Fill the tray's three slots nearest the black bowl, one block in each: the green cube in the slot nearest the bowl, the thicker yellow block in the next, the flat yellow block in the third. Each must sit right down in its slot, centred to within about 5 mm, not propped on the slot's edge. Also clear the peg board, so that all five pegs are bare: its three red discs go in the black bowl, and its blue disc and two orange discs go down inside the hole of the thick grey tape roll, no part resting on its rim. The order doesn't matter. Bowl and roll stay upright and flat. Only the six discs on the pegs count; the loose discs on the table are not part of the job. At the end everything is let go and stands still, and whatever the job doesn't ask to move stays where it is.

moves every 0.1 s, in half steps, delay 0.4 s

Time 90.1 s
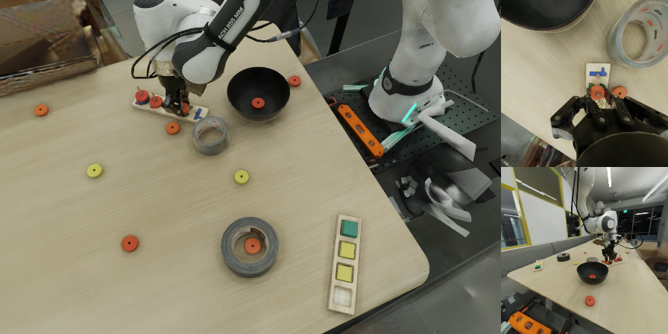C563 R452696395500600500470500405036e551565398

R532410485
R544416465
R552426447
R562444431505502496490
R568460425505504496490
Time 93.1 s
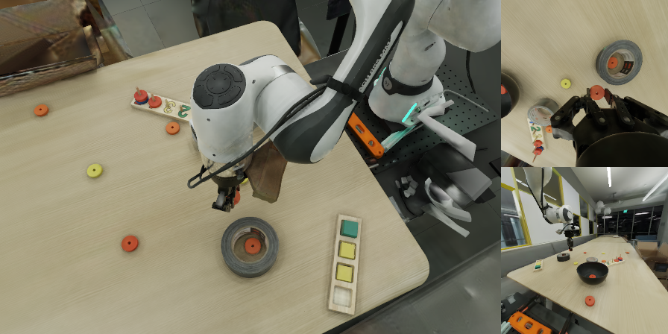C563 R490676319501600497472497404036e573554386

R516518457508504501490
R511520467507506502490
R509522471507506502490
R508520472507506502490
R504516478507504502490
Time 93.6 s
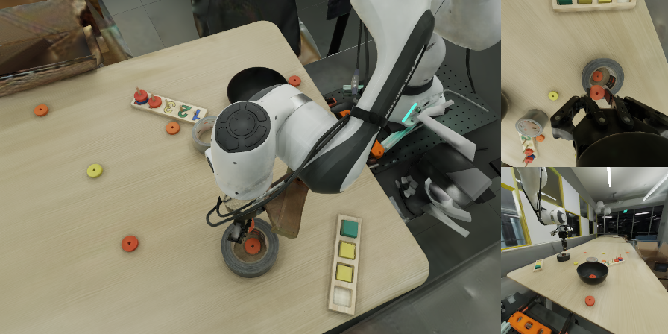C563 R497678305501600497472497404036e573556381

R500516484505504503490
R498516491505504503490
R496518495505504503490
R496520495505504503490
R498520494504504505490
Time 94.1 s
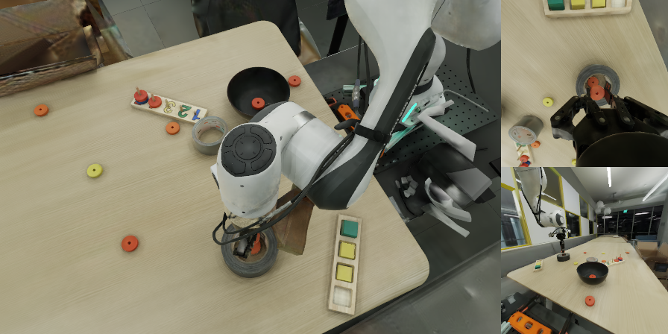C563 R500681300502600497472498404036e572558378

R496518493504504505490
R498514494504504505490
R499508496505506503490
R497504497505506503490
R497500497505504503490
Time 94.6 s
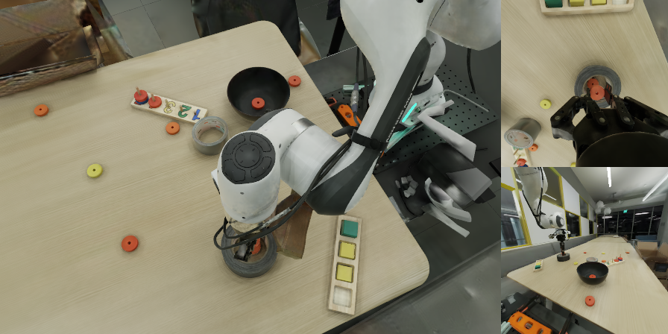C563 R500684300502600498472498404036e570560377

R497500497505504503490
R499500498505504503490
R499500498505504503490
hold
hold
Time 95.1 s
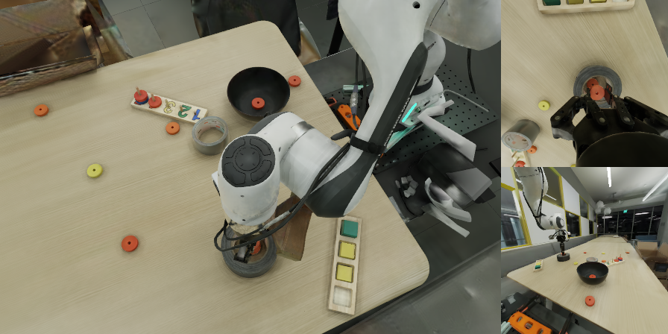C563 R500686299502600498471498404036e570560376

R500500506
R500498506
R501498504
hold
hold
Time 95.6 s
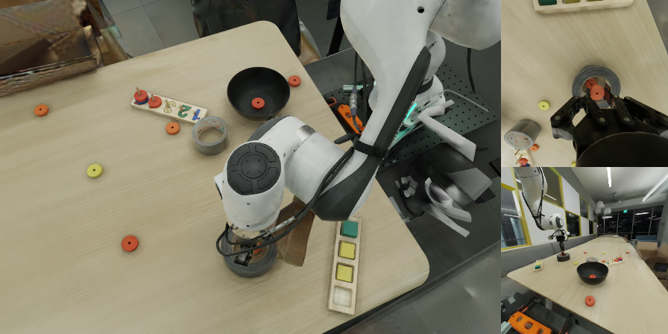C563 R500686299500600499470499405036e570561375

hold
R500514497
R498528494
R498546494
R496560493
R494554490
R492542491
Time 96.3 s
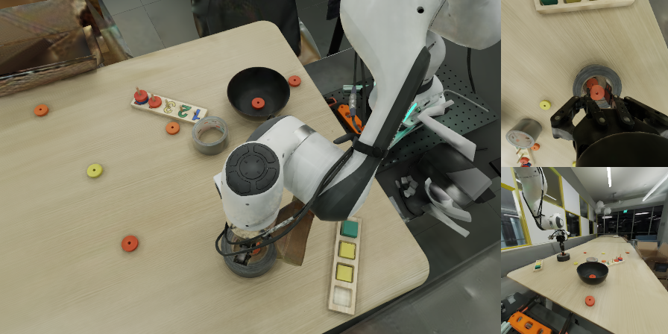C563 R500686299501600500470501405036e570561375

R492524491497500503514
R492510491495500504507
R492502491495500504507
R493502492
R496502495
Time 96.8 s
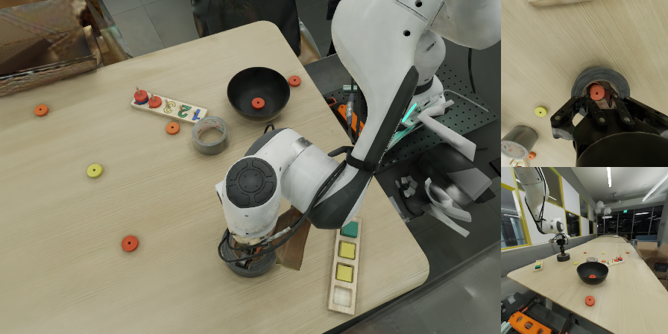C563 R500694299502600502470502405036e568564372

R496502495
R497502497
R499504498
hold
hold
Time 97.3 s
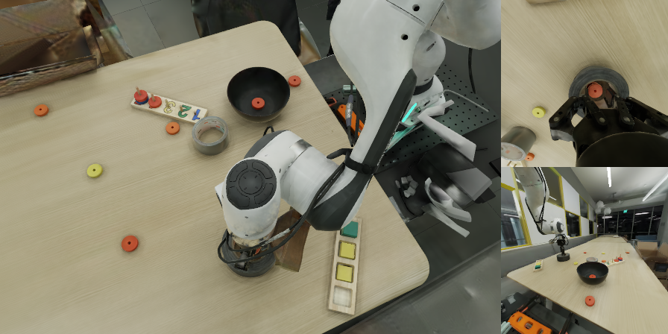C563 R499695299501600501470501405043e567564371

R505492503
R509482508
R509470508
R509460508
R508440509
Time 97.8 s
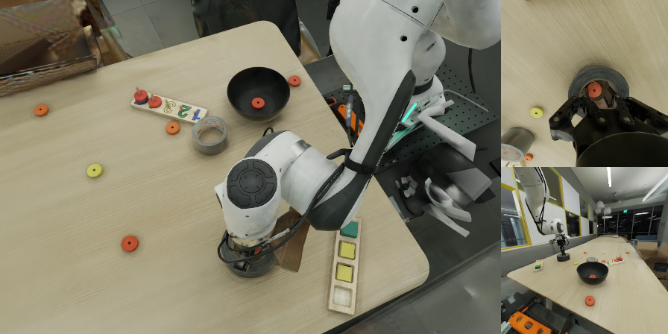C563 R499695298500600500470500405043e567564371

R509426511
R504414526503500497516
R496408541503500497516
R481420564505500496513
R472436580
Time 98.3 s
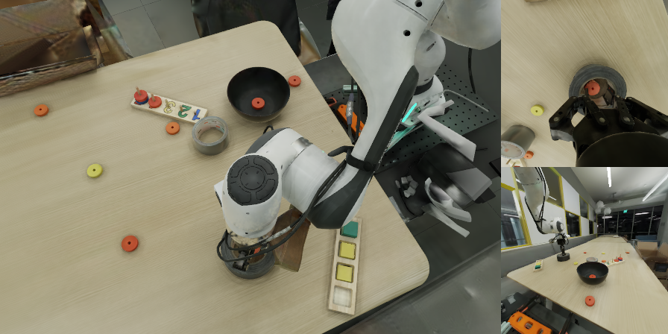C563 R498692297499600499470499405043e568563372

R465456594503496495500
R463470601503496495500
R466478601502496493500
R468482597502494493500
R471482594502494493500
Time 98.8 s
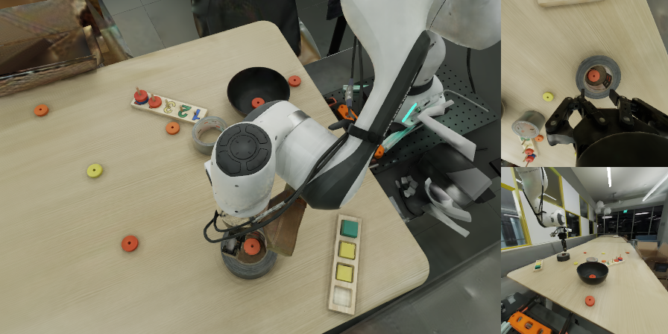C563 R493679303498600499468498405059e571559378

R471484591499494493500
R472486590499494493500
R472486590499496493500
R471486589499496493500
R471486586498496491500
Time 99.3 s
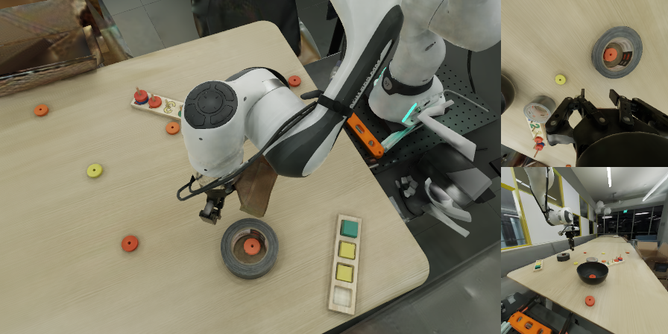C563 R482678319497600500467499405059e570557383

R471488583496496493500
R470488582496496493500
R469488580495496491500
R467488578495496491500
R463488577495496491500
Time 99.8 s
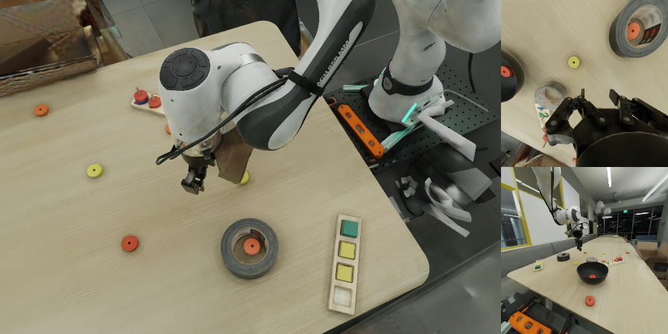C563 R473677335497600502467501405059e568557387

R461488574496496493500
R457488572496496493500
R455492571495496491500
R452496570495496491500
R451498572495496491500
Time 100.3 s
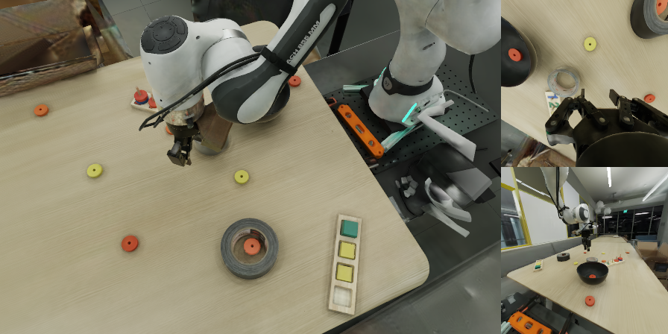C563 R464677352497600502467501406059e565557391

R450498570495494491500
R448498569495494491500
R448498569493496492500
R446500568493496492500
R447502570493496492500
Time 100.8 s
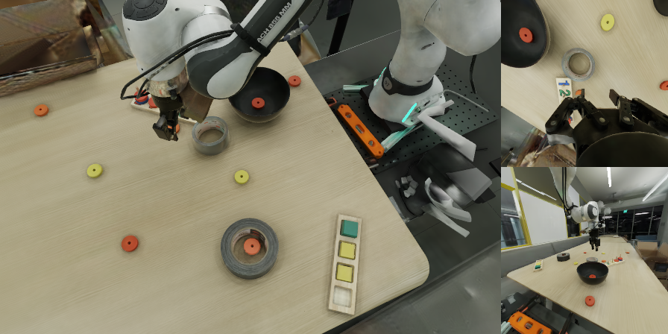C563 R455676367497600502467501406059e562558394

R446504568493496492500
R446506568493496492500
R446508568493496492500
R446516566493494492500
R446520566495494494500
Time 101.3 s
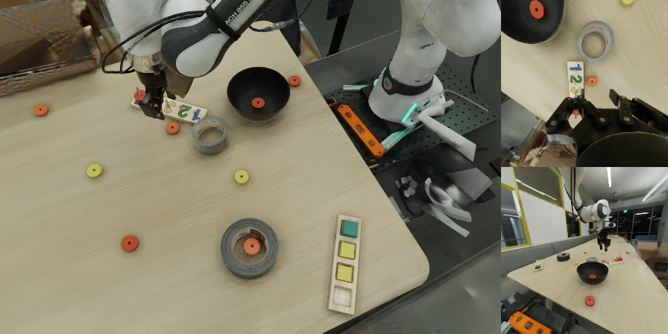C563 R446676382497600502467501406059e556561396

R451538556495494494500
R457550545493496492500
R470544526493496492500
R479548510492496494500
R486544496493496495500
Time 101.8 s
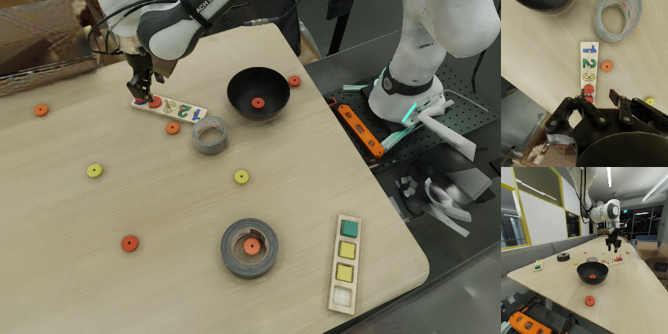C563 R436679397497600503467502406059e549566399

R489542491492494497500
R491538489492494499500
R491526489492496499500
R492522491492496499500
R492516491490496498500
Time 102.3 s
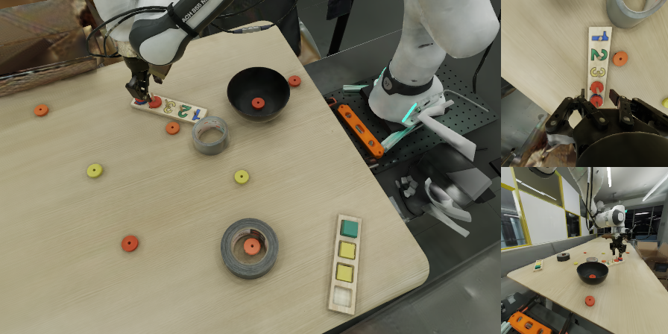C563 R433688403500600504467503406059e543572400

R494516490490496498500
R492518491490496498500
R492520491492496499500
R492520491492496499500
R492514491492496499500
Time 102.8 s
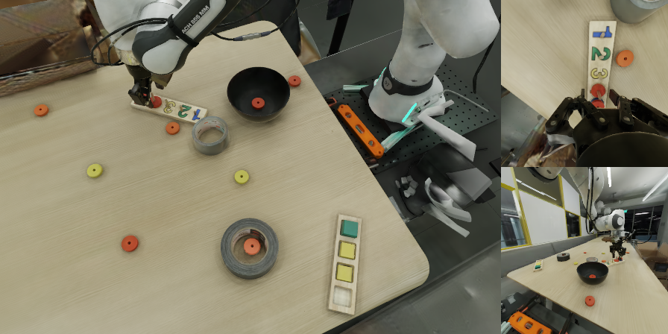C563 R433693403500600504467504406059e541575399

R492508491490496498500
R492502491490496498500
R492500491490496498500
R493498492490496498500
R495500491490496498500
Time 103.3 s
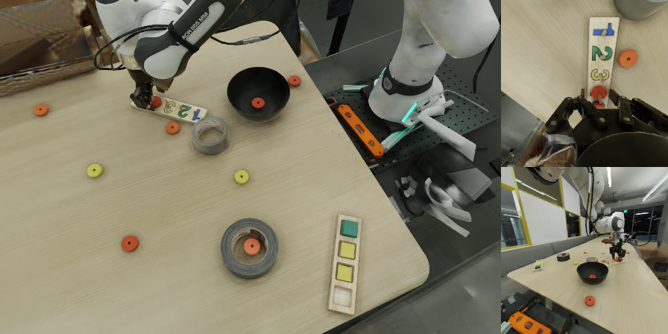C563 R433697402500600504467504406059e540576399

R496500495493498498500
hold
hold
R503500495
R502498496
